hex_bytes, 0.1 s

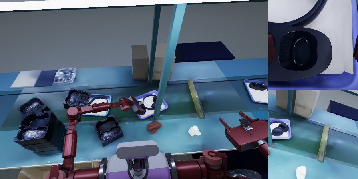R 473 625 342, -10 38 92, 94 -26 21, 92. L 58 1114 715, 53 81 26, 44 0 -90, 70. Camera 1215, -1 76 65, 100 1 0

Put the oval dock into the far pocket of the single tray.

800800800800800800000808806803800800800413
